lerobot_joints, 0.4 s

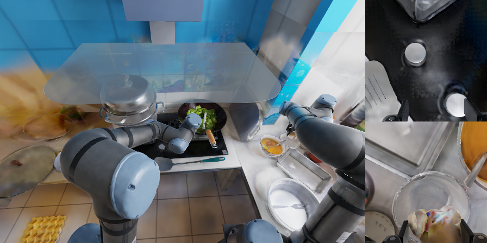R joints -119 -120 -86 -60 90 178, 535 -750 320, 6 -3 -100, 45 89 0, 64. L joints -118 -112 -107 -49 110 -83, 488 5 287, 19 29 -94, 83 -56 0, 72. Camera -73 -4 1109, 68 -4 -73, -3 -100 3
{"right_j1.pos": -118.6, "right_j2.pos": -119.9, "right_j3.pos": -86.0, "right_j4.pos": -60.1, "right_j5.pos": 90.2, "right_j6.pos": 177.9, "right_grip.pos": 73, "left_j1.pos": -117.7, "left_j2.pos": -111.6, "left_j3.pos": -107.1, "left_j4.pos": -49.1, "left_j5.pos": 110.0, "left_j6.pos": -83.3, "left_grip.pos": 82}

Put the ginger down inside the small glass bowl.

{"right_j1.pos": -118.7, "right_j2.pos": -122.5, "right_j3.pos": -88.9, "right_j4.pos": -54.6, "right_j5.pos": 90.2, "right_j6.pos": 177.7, "right_grip.pos": 28, "left_j1.pos": -118.2, "left_j2.pos": -118.1, "left_j3.pos": -104.1, "left_j4.pos": -45.7, "left_j5.pos": 110.1, "left_j6.pos": -84.0, "left_grip.pos": 82}
